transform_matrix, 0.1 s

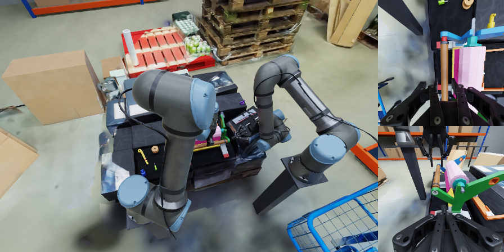R 334 -178 133, 0 87 -50, 100 1 0, 0. L 307 12 196, 1 -1 -100, 100 0 1, 40. Camera -264 245 1146, 59 -12 -79, -22 -98 -1
right matrix: -0.007 1.000 -0.003 0.334 0.501 0.006 0.865 -0.178 0.865 0.005 -0.501 0.133; gripper: 0.000
left matrix: -0.005 1.000 0.011 0.307 1.000 0.005 -0.006 0.012 -0.006 0.011 -1.000 0.196; gripper: 0.040

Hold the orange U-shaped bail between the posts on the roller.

right matrix: -0.007 1.000 -0.002 0.334 0.500 0.005 0.866 -0.178 0.866 0.005 -0.500 0.133
left matrix: -0.005 1.000 0.013 0.307 1.000 0.005 -0.009 0.012 -0.009 0.013 -1.000 0.201
